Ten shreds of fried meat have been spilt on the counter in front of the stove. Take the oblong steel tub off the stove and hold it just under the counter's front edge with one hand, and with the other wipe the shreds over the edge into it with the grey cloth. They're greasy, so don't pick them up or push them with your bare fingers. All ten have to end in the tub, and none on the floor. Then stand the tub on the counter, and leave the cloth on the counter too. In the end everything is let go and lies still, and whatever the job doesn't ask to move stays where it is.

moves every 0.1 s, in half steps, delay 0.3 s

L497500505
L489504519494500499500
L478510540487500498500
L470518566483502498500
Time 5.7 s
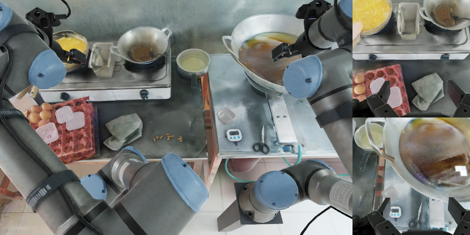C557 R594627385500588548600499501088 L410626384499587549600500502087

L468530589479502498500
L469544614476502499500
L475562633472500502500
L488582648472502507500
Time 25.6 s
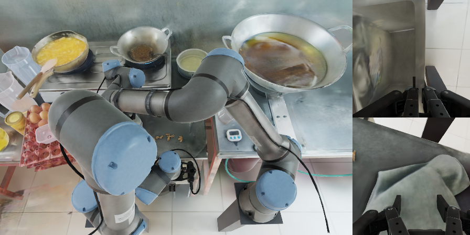C557 R433724377502588453405488472058 L492751320499600507502507400005

R500506500
R500506500
R500508500
R500500500
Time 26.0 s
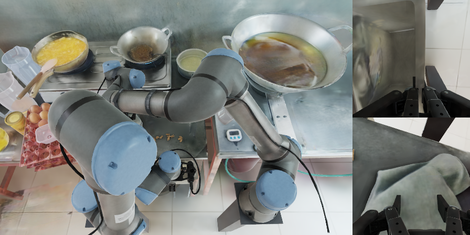C557 R433725377502588453405488472058 L492751320499600507502507400005

hold
hold
R499496502
R499496502
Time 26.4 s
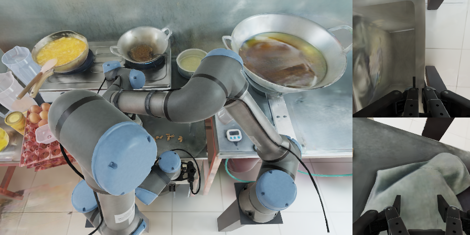C557 R433725377502588453405488472058 L492751320499600507502507400005

hold
hold
hold
hold
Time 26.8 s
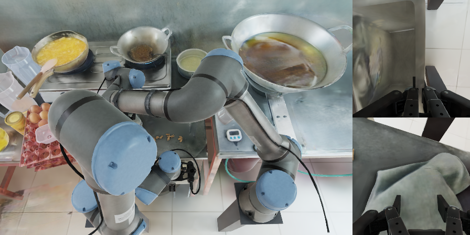C557 R433725377502588453405488472058 L492751320499600507502507400005

hold
hold
hold
hold
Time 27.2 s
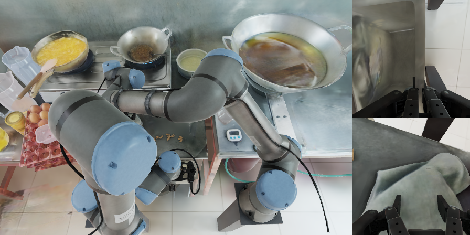C557 R433725377502588453405488472058 L492751320499600507502507400005

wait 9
R511500505500494500500
R522500509500486500500
R531500513500480500500
R531500513500480500500
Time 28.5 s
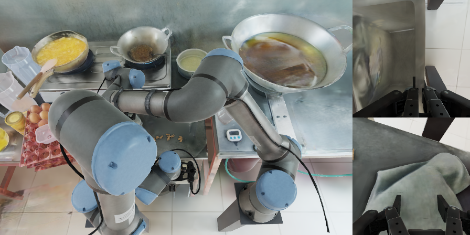C557 R433724377503588453405488472058 L492751320499600507502507400005

R525500512500484500500
R525500512500486500500
R527500513500484500500
R531500513500482500500
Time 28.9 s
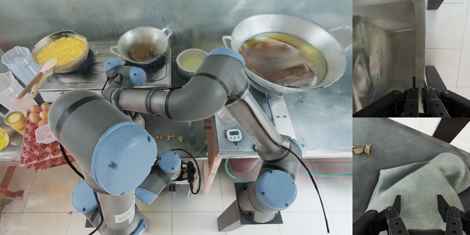C557 R438724380508588454409487460058 L492751320499600507502507400005

R531500513501480498500
R526500511501484498500
R528502511500484500500
R528502511500484500500
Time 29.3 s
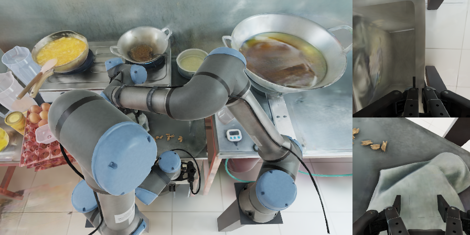C557 R443724382513588455414487451058 L492751320499600507502507400005

R533502514500482500500
R531500513500482500500
R526500511500484500500
R529502505498486499500
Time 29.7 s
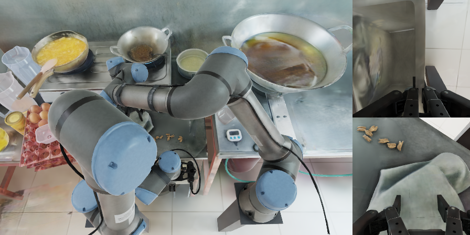C557 R448724385518588457420488442058 L492751320499600507502507400005

R532502502499486497500
R535502501500486500500
R535500501500486500500
R527502500500488500500
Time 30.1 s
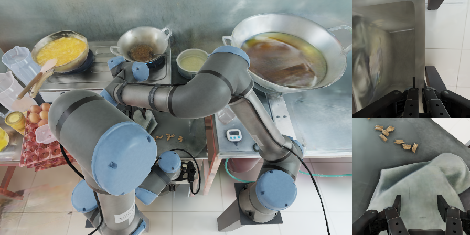C557 R453724386522588458426487434058 L492751320499600507502507400005

R527500495498490499500
R528502489501492498500
R532500485500494500500
R532502485500494500500
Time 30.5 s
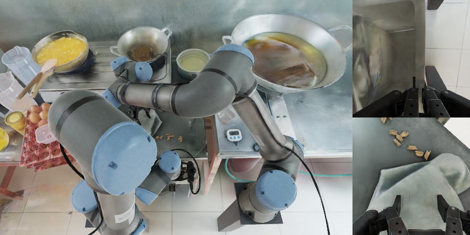C557 R459724387525588460431487429058 L492751320499600507502507400005

R527502486500494500500
R526502488500494500500
R527500486500494500500
R530500484498494499500
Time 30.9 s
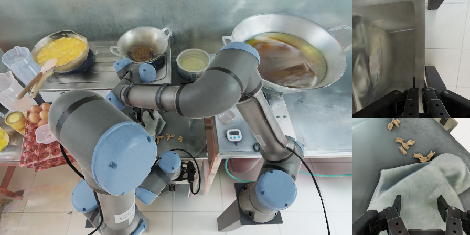C557 R464724384526588461434487426058 L492751320499600507502507400005

R530502484501492498500
R524502487501494498500
R525502485500494500500
R527500486498494499500
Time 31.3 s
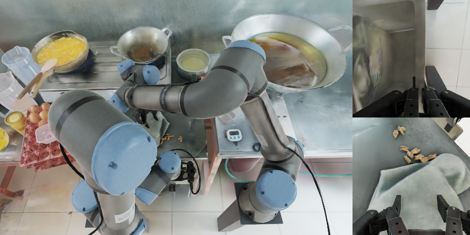C557 R469724382528588462437487424058 L492751320499600507502507400005

R532502485500494500500
R531502486500494500500
R527502486
R525500485498494499500
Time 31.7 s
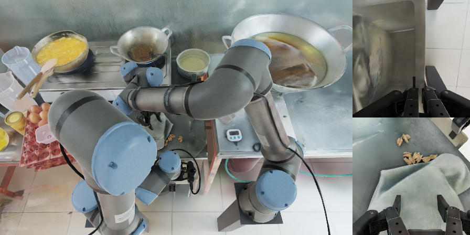C557 R474724380529588464440488421058 L492751320499600507502507400005

R527500486500494500500
R530502484500492500500
R530502484500492500500
R525502485499494497500
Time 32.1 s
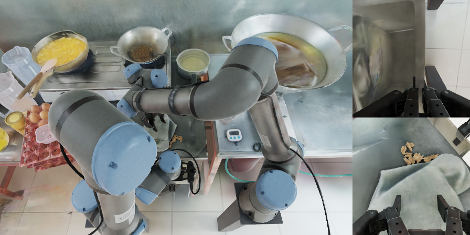C557 R479724378530588464442487419058 L492751320499600507502507400005

R508500502501506498500
R490502515500520500500
R481502524500528500500
R488504516498520499500
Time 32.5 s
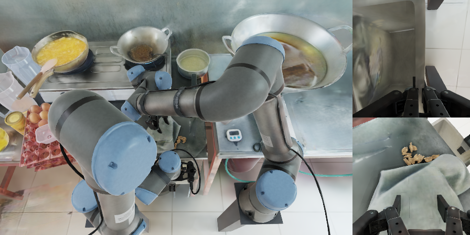C557 R483724376532588466445488418058 L492751320499600507502507400005

R500502518498520499500
R512504521498524499500
R515504528500530500500
R510504516501518498500
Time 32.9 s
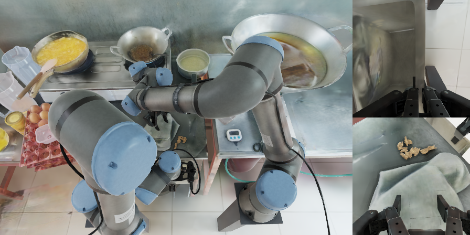C557 R480724380526588461434487426058 L492751320499600507502507400005

R514504513500516500500
R519502516498518499500
R525502521500524500500
R523500520500522500500
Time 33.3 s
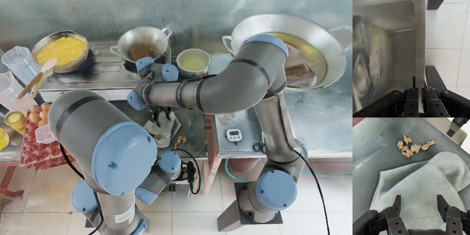C557 R482724384521589458424488436058 L492751320499600507502507400005

R525502517500524500500
R526502515498526499500
R529502514498528499500
R522502511500520500500
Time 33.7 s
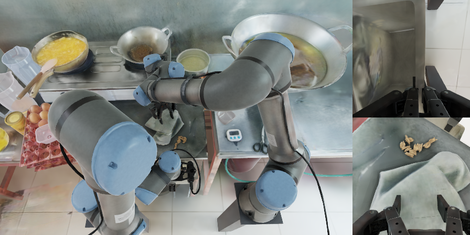C557 R487724388514589456416487448058 L492751320499600507502507400005

R523502507500522500500
R525502503501526498500
R530500503498530499500
R530500502500530500500
